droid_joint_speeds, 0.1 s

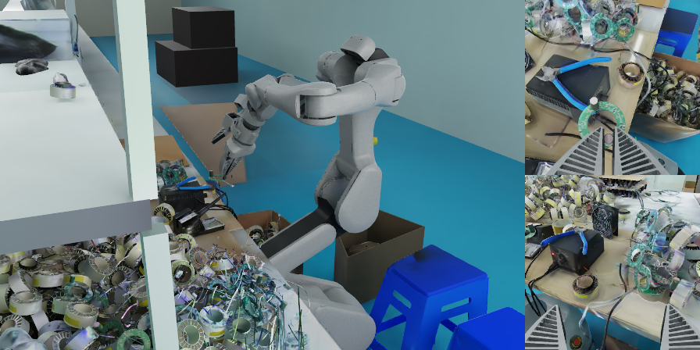R joints -138 -25 66 -126 28 -32 65, 314 -468 152, 74 35 -57, 43 -90 -1, 119. L joints -5 36 92 -122 -110 50 28, 411 -143 159, 21 -53 -82, -93 -36 -1, 10. Camera 928 1619 816, -33 -88 -34, -94 35 0

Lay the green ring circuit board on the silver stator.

[0.00, 0.00, 0.00, 0.00, 0.00, 0.00, 0.00, 0.01, 0.11, -0.85, 0.08, 0.55, -0.16, -0.19, 0.35, 0.98]
